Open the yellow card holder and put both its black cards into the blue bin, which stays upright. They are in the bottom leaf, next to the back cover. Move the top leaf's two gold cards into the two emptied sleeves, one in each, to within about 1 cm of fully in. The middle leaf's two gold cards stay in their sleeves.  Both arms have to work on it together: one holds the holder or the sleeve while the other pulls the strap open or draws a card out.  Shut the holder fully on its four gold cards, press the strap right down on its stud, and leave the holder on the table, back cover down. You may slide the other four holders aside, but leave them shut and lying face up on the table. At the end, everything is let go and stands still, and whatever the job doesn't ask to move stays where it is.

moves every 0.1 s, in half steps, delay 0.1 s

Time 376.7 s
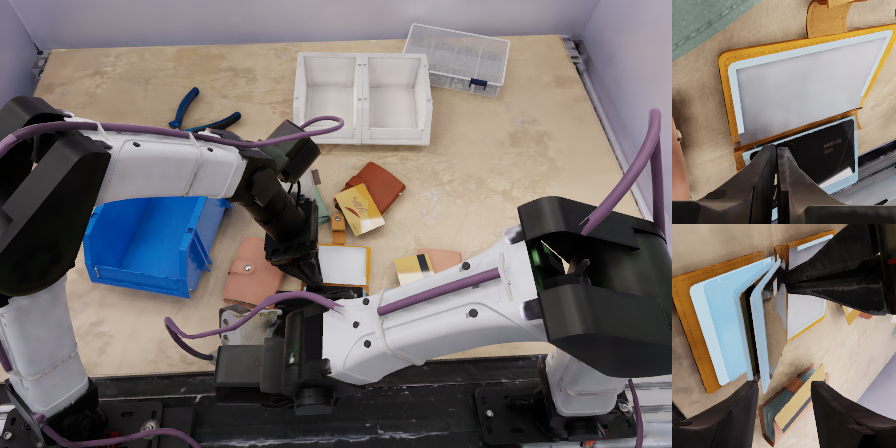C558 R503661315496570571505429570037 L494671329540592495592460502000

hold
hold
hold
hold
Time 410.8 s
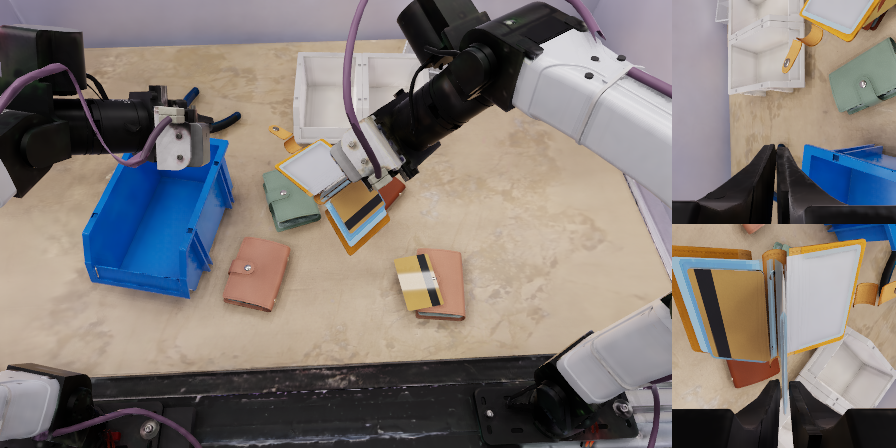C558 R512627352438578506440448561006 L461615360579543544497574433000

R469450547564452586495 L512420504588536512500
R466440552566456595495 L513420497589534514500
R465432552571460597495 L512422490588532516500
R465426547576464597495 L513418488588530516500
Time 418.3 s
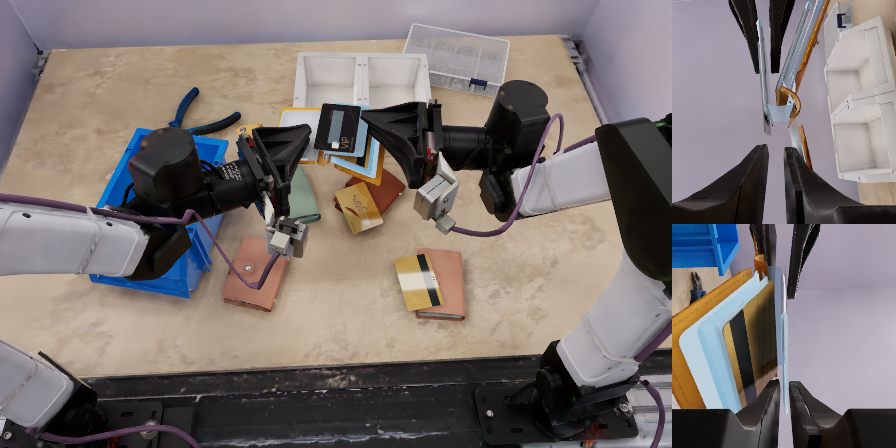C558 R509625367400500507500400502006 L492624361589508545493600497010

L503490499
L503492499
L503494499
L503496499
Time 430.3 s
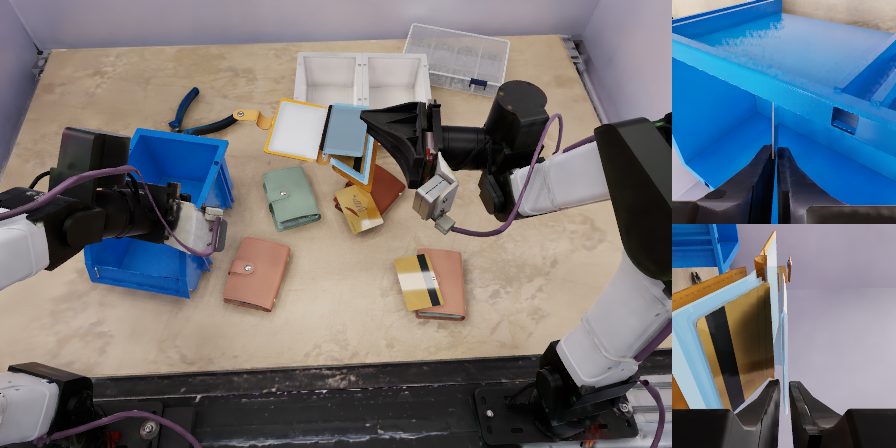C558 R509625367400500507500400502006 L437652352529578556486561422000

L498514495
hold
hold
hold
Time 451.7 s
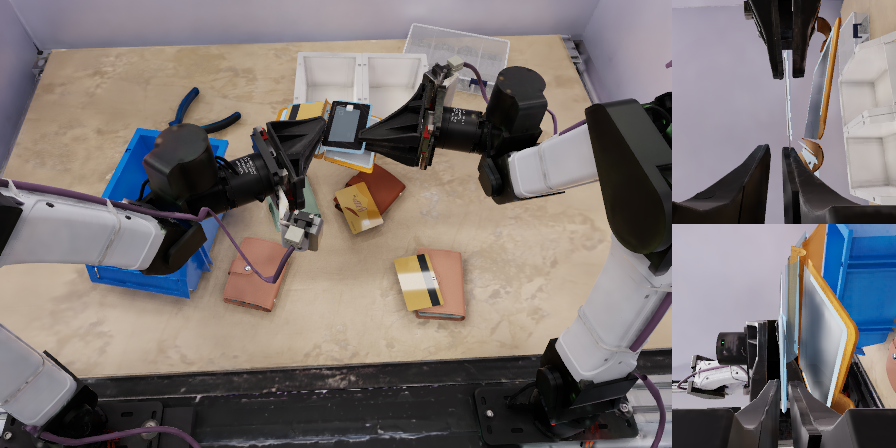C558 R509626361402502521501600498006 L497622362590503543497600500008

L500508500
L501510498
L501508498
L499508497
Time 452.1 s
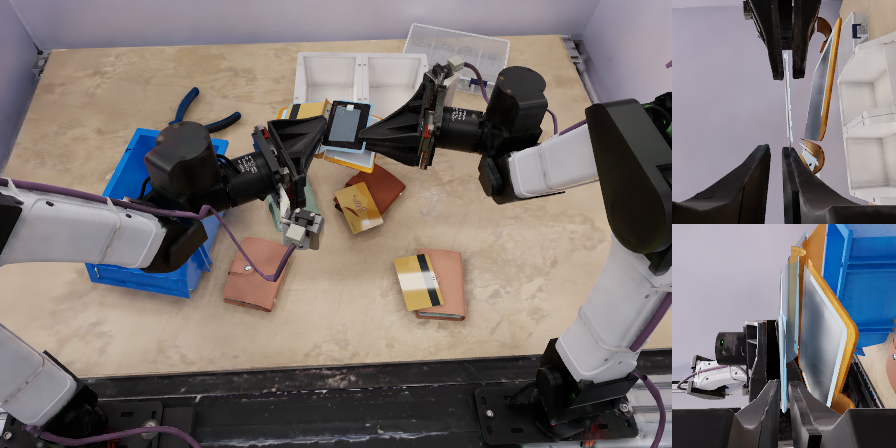C558 R509626362402502522501600498006 L497622362590503543497600499008

L501508498
L499508497
L499508497
L499508497
L499508497
L499508497
L499508497
L499508497
L499506497
L499506497
L499506497
L498506499
L494504499
L488504501
L483504503
L479504502
L481508502
L483510503
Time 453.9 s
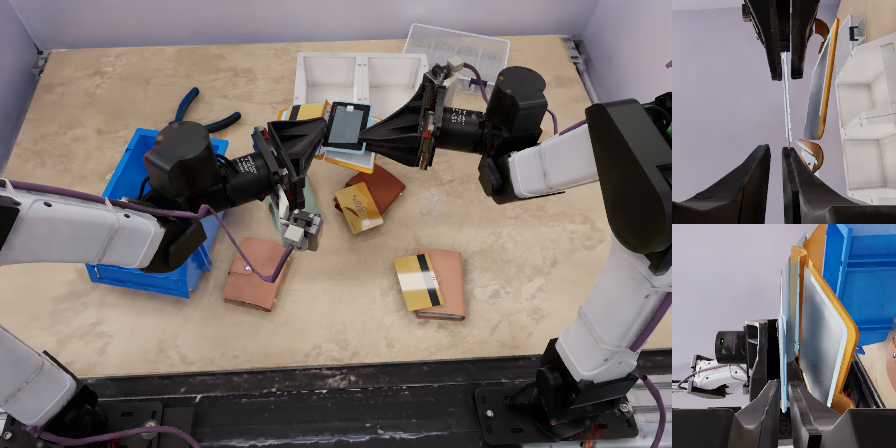C558 R509626361402502521501600498006 L497622362591504542496600498008

L485510503
L485508503
L485508503
L487508504
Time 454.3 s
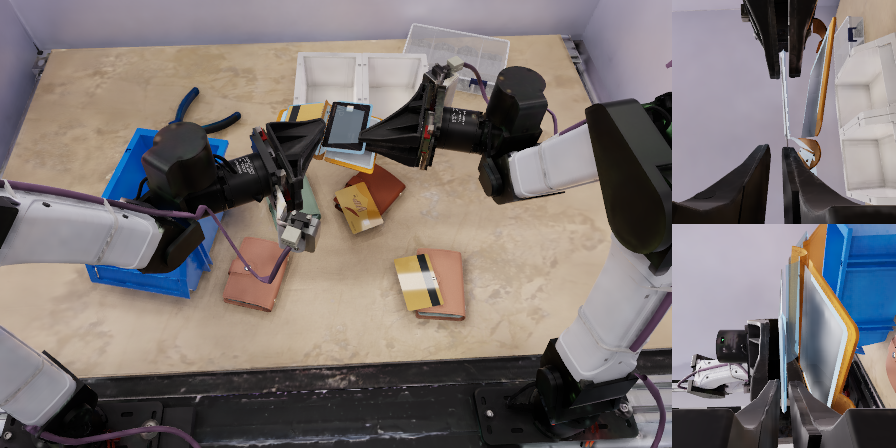C558 R509626361402502521501600498006 L497622362591504542496600498008

L487508504
L487508504
L488508505
L490504506
L493504505
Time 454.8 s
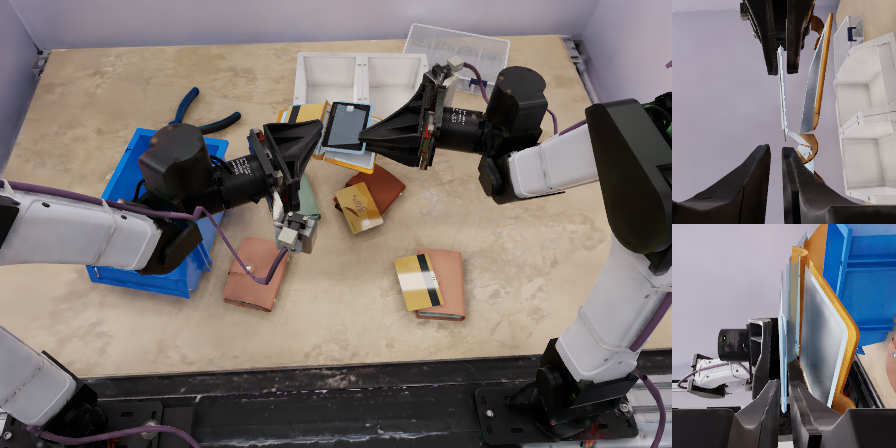C558 R509626361402502521501600498006 L496623361591504541496600499007

L495504506
L496504503
L498504504
L498504504
L498502504
L498502504
L498504504
L499502502
hold
L499502502502500514500
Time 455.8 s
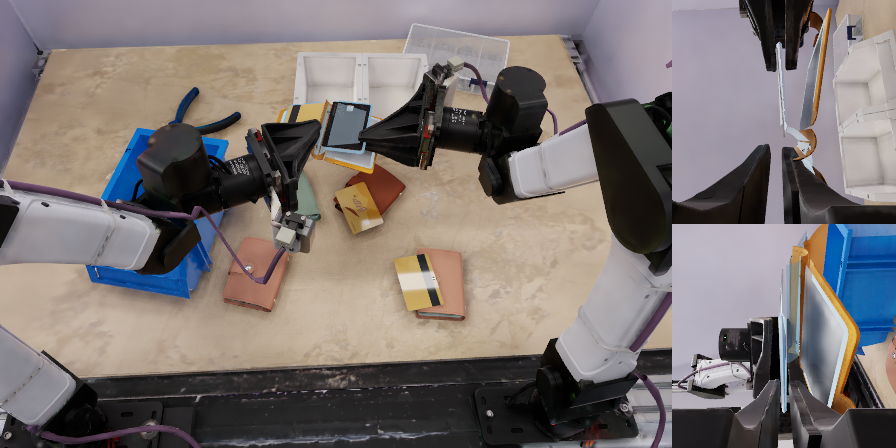C558 R509626361402502521501600498006 L495623362591504542496600498007

L501500503502500526500
L501496503506502537500
L500492504508502542500
L500492504509502545500
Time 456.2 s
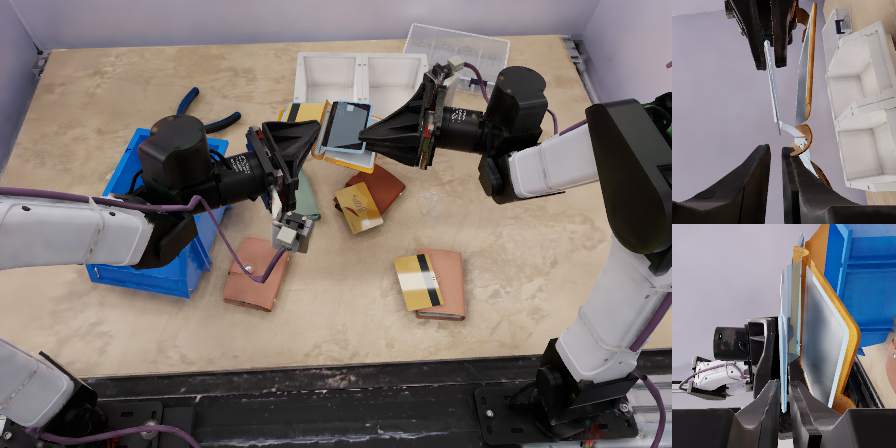C558 R509626361402502522501600498006 L495623362590513542486599499007

L501492503510502546500
L502492501510500534500
L503492499509500522500
L503490499507500513500
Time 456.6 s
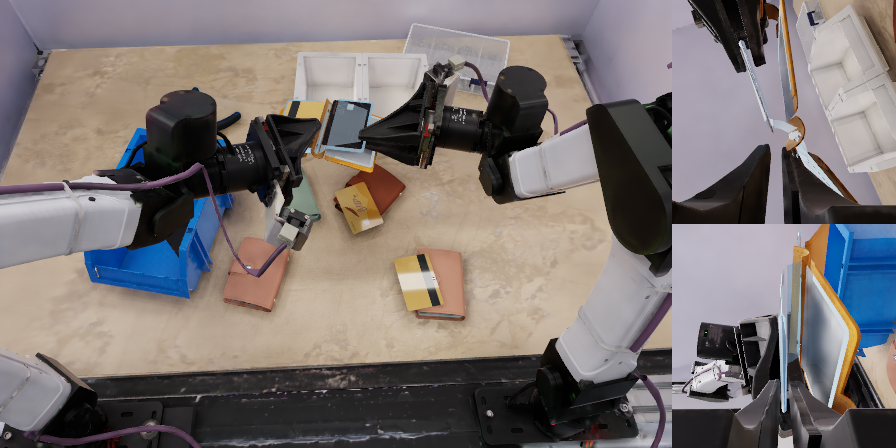C558 R509625362402501522501600498006 L495624363586529542468595501007

L503484499506502505500
L503484499
L504484500
L504484500
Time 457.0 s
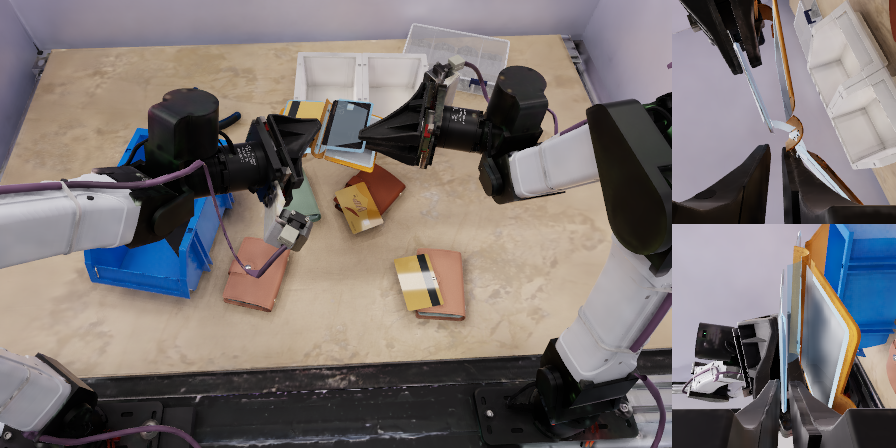C558 R509625362402501522501600498006 L495624362586530542465594503007

L504484500
L504484500
L504486500
L507486499
L507486499
L507486499
L509486500
L509486500
L508486502
L508488502
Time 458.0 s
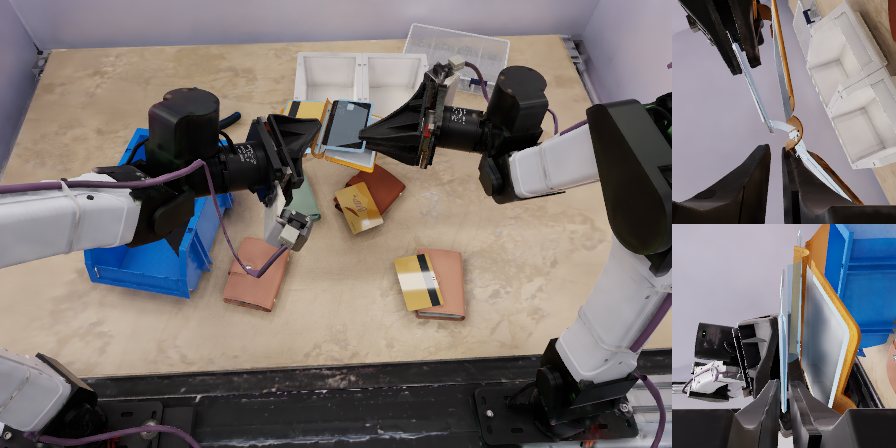C558 R509625362402501522501600498006 L495624363585531542465594503007

L508486502
L508486502
L508486502
L508486502
L508486502
L508486502
L508486502
L508484502
L506484501
L506482501
L506480501
L506478501
L504478502
L504478502
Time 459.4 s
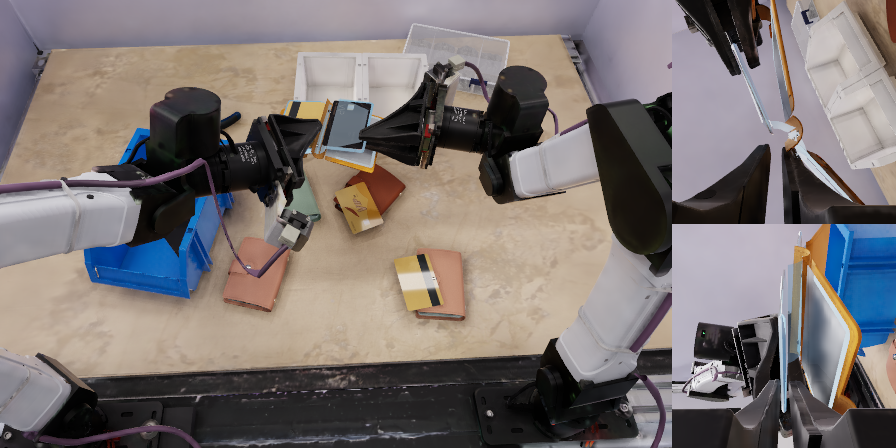C558 R509625362402501522501600498006 L495624362585532542464593502007

L504476502
L504476502
L504476502
L504476502
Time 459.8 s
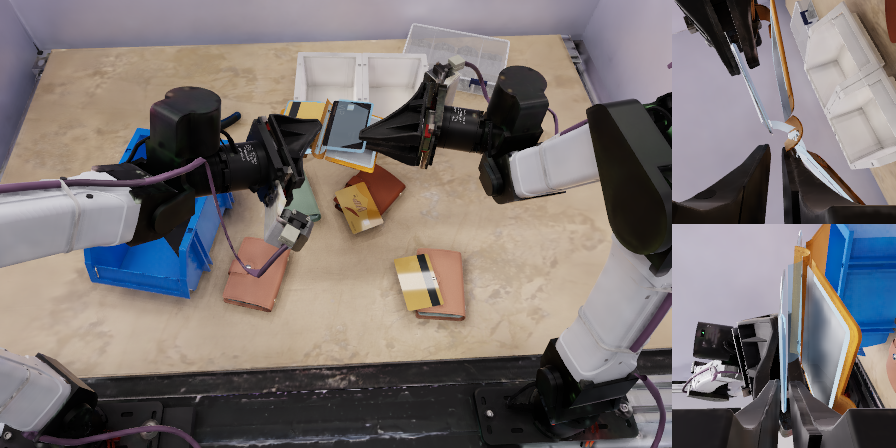C558 R509625362402501522501600498006 L495624362585532542464593502007

L505476503
L505476503
L505476503
L504478502505500498500
L504480502
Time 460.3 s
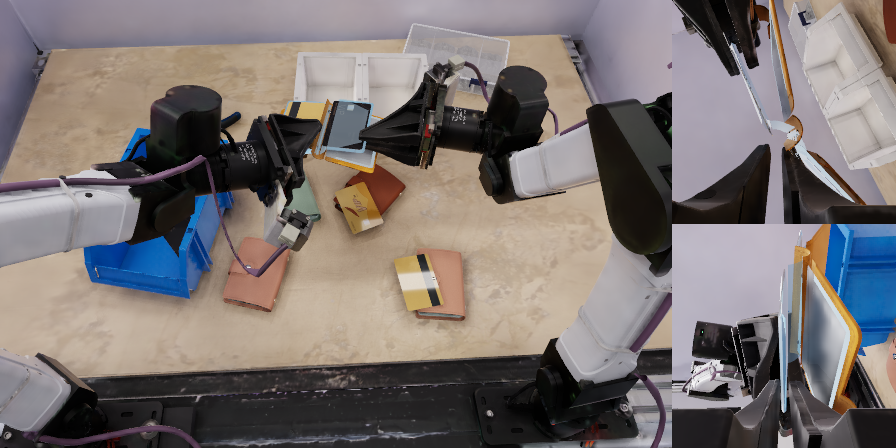C558 R509625361402501521501600498006 L495624362585533541463593501007

L504480502506500496500
L504482502506500496500
L504482502506500496500
L504484502506500496500
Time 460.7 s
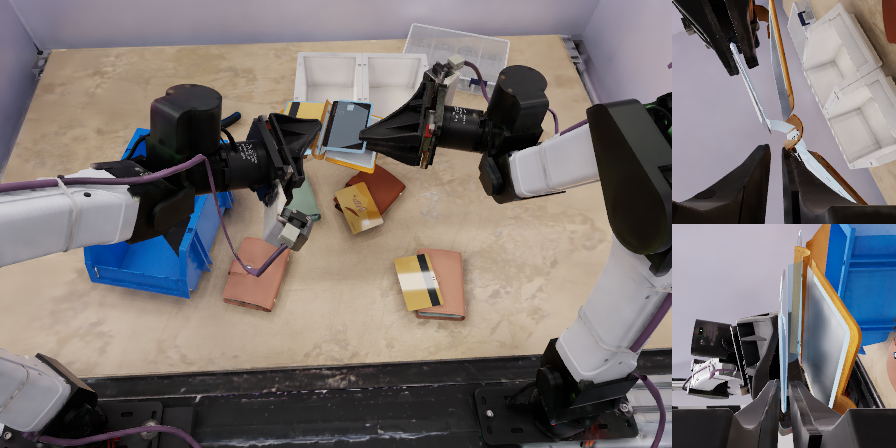C558 R509625361402501521501600499006 L495624362585533541463593501007

L503480504506500496500
L501478503
L501474503505502496500
L499472502
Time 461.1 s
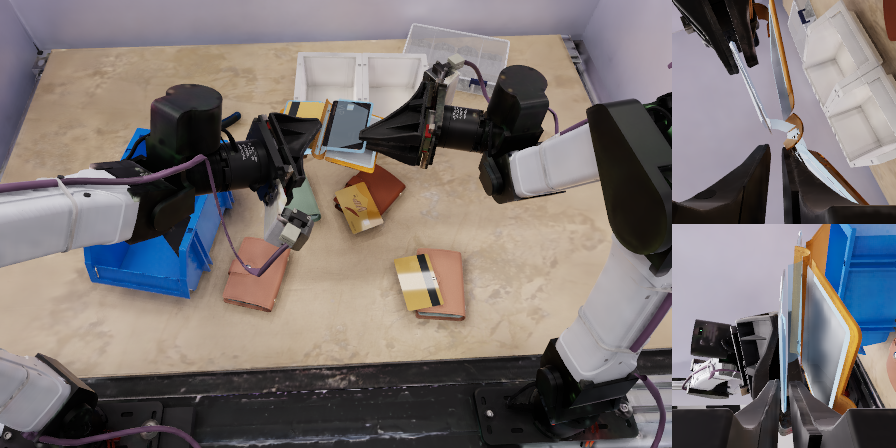C558 R509625361402501521501600499006 L495623363584534542462593501007

R501504503 L500470500
R500504504 L500468500505502496500
R502504505 L499468502505502496500
R502504505 L501468503505504494500
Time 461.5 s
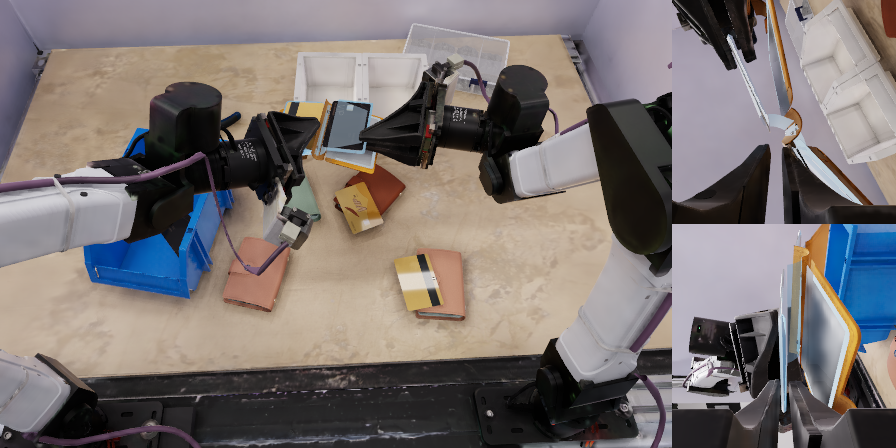C558 R509625361402501520501600499006 L495623363583535543461592500007

R500504504 L504470502505504494500
R500504504 L504470502506504492500
R500504504 L504470500508504493500
R500504504 L504470500508504493500
R501504503 L504470500506504492500
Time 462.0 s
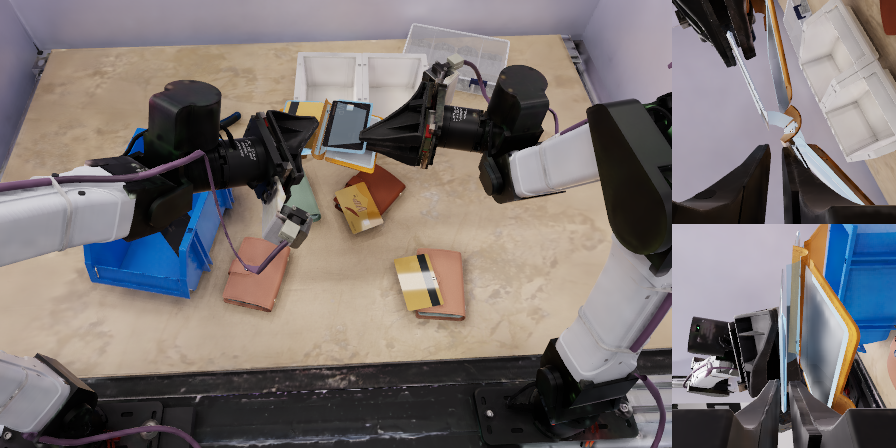C558 R509625361402501520501600499006 L494623363583535543461592500008

R501504503 L504472500505504494500
L507474499505504494500
L507480499505504496500
L505488498
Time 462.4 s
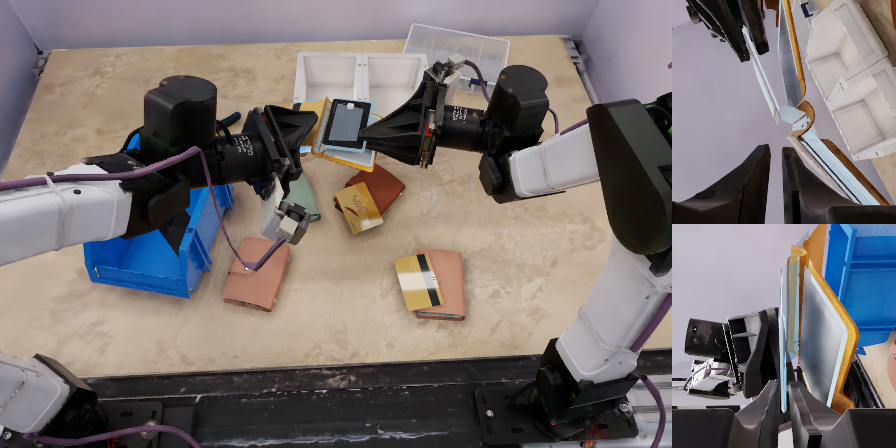C558 R509625361402501521501600499006 L494620363584533543463593501008

L504494500
L502496501
L502496501
hold
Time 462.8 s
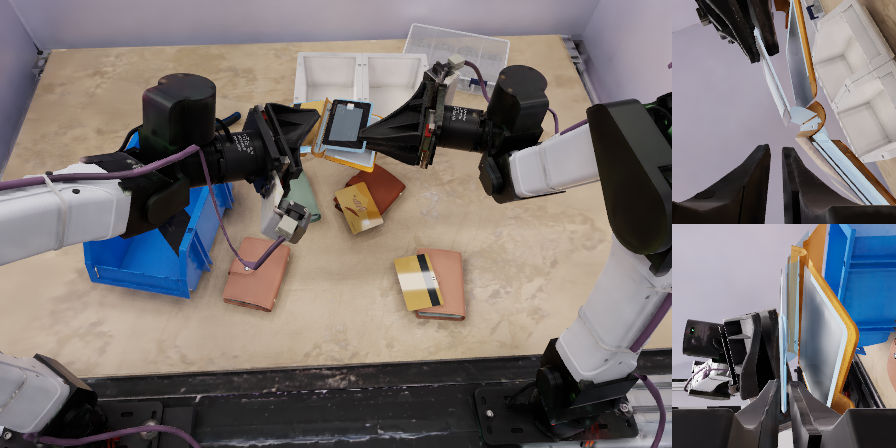C558 R509625361402501521501600499006 L495619363585532542464593502008

hold
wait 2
L503506490502500505500
L502508483502500510500
L502510483502500510500
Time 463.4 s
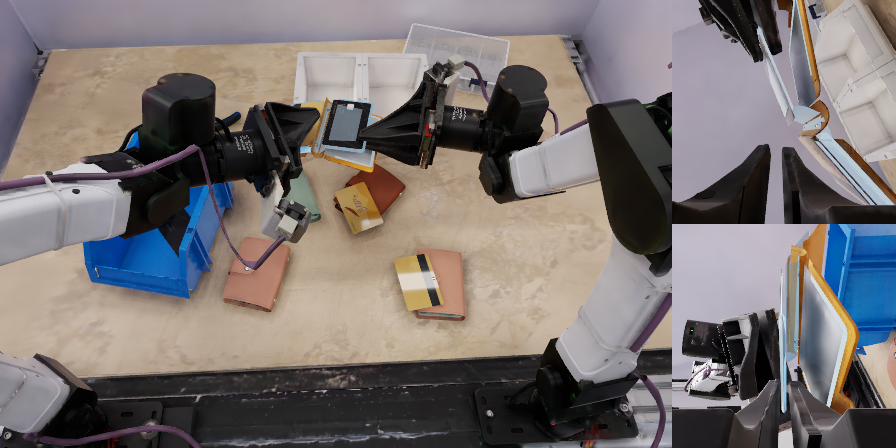C558 R509625361402501521501600498006 L495619363585532543464593504008

L499516479500498513500
L499526479497498514500
L498532477495498518500
L497532480494498515500
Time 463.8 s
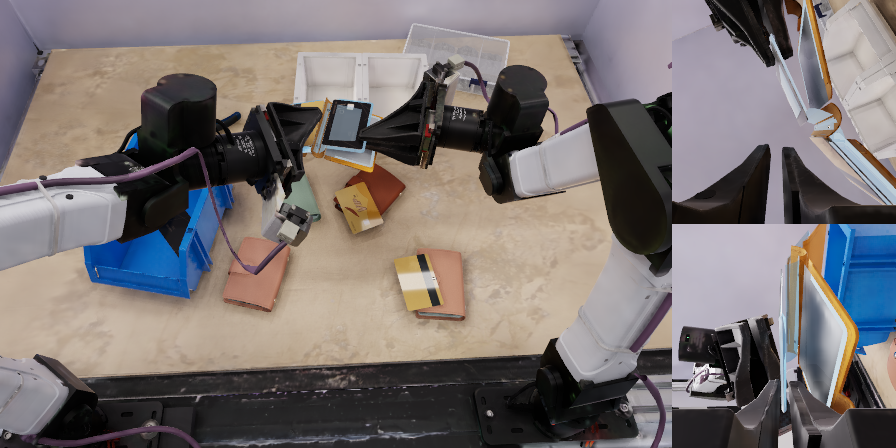C558 R509625361402501521501600498006 L496617361584532543461592507008

L496536487494496512500
L494536490493496510500
L496540491493496510500
L496544491493498510500
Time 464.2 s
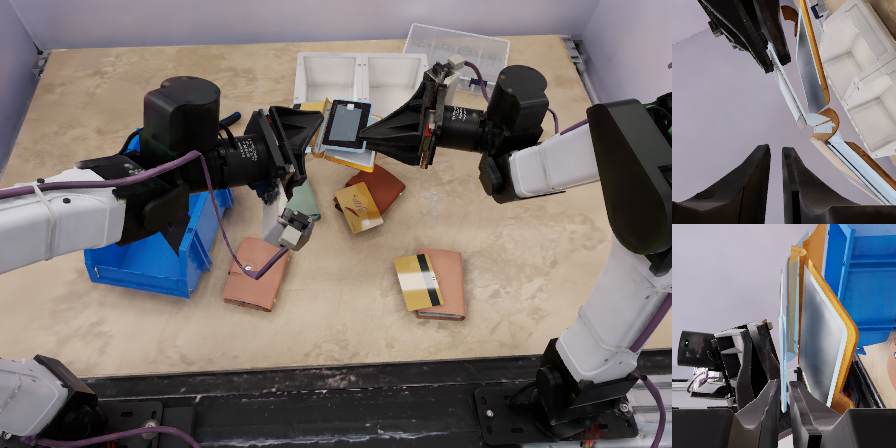C558 R509625361402501521501600498006 L496617360584534544459591508008

L496542491492498507500
L496542491492498507500
L496542491492498507500
L496544491492498507500
L496544491492498507500
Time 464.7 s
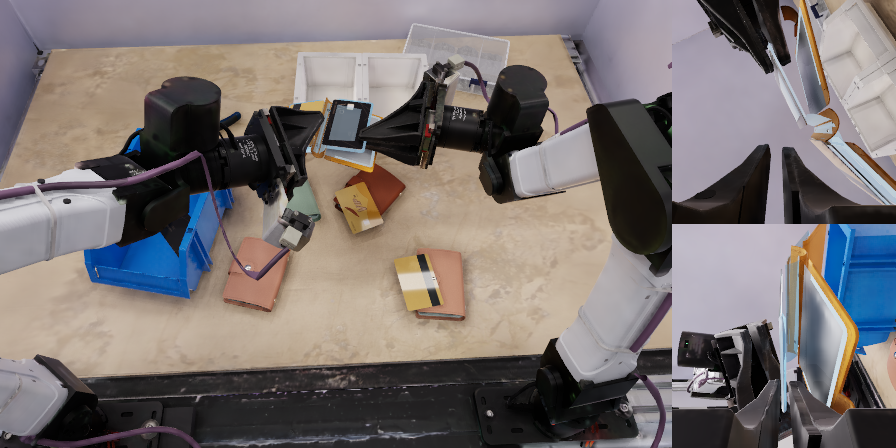C558 R509625361402501521501600498006 L496617359583534544459591508008

L497538492492498507500
L497524496495498504500
L498516499
L498514499
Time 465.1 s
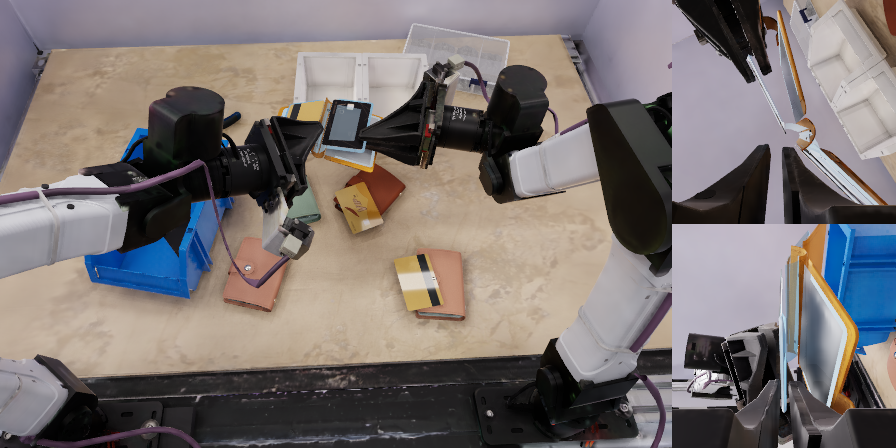C558 R509625361402501521501600498006 L496621358582536544457590506008

L500510500
hold
hold
hold
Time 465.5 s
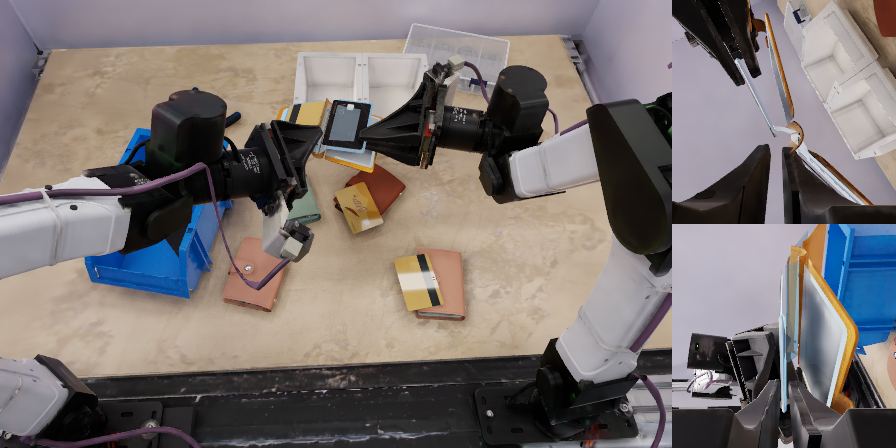C558 R509625361402501521501600498006 L496623358582538544456590505008

hold
L504498500
L507498499
L509498500
L509498500
L508496502
L510494503
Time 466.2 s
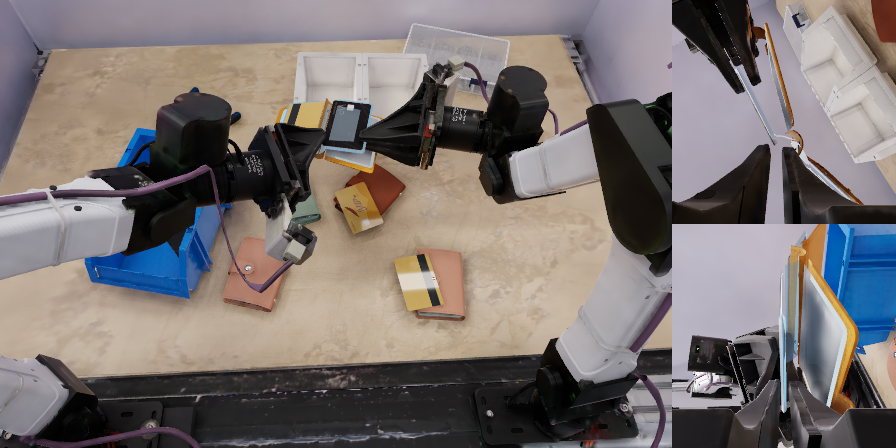C558 R509625361402501521501600498006 L497623358582538543455589505008

L510492503
L512490504
L509490505
L506486505
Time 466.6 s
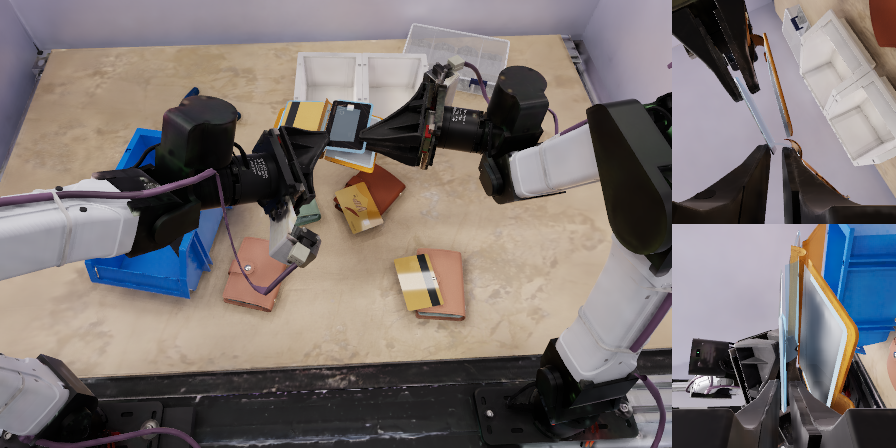C558 R509625361402501521501600498006 L498624357582539543455589505008

L504486505
L504486505
L504486505
L504486505
L504486505
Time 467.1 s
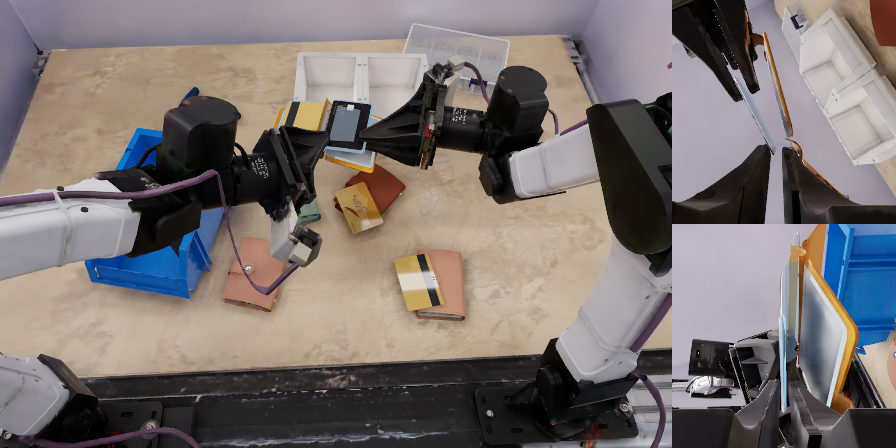C558 R509625361402501521501600498006 L498624357581539543455589505008

L505488503
L504488502
L502494501
L502496501
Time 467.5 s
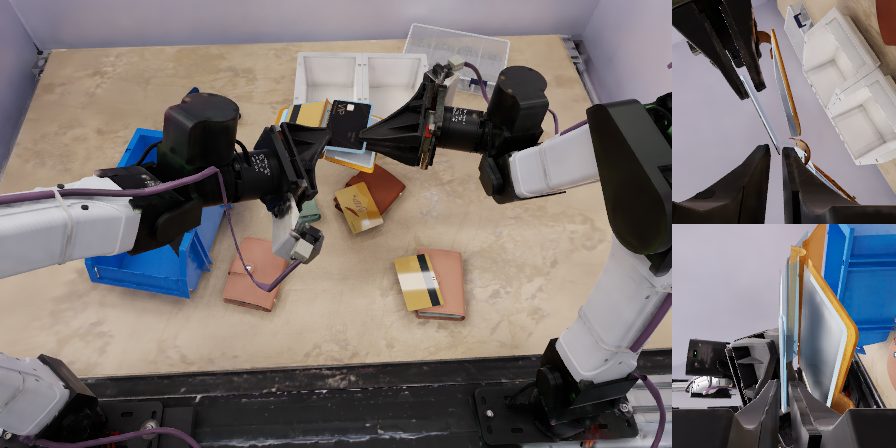C558 R509625361402501521501600498006 L498623358582538544456590504008

L502496501
L502496501
L500496500
L500496500
L501496498
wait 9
L500496500500500496500
L500496500498500490500
L500496500497500487500
